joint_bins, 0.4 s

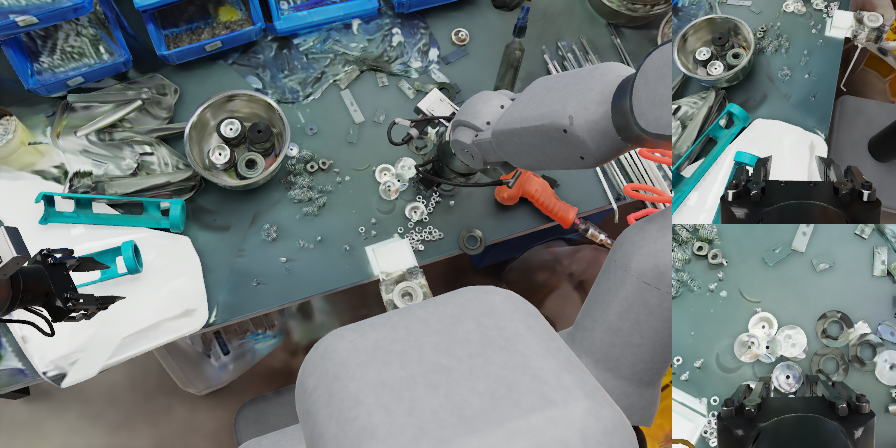R joints -101 -63 32 115 130 -18 -1, 421 -249 23, 19 10 -98, 48 -87 0, 34. L joints 64 38 -22 -115 -71 11 54, 356 256 187, 10 -46 -88, -97 -23 1, 49. Camera 59 27 1076, 30 -10 -95, -31 -95 0

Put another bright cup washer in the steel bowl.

157 112 143 123 134 106 99 58 128 128 128 128 128 128 128 145
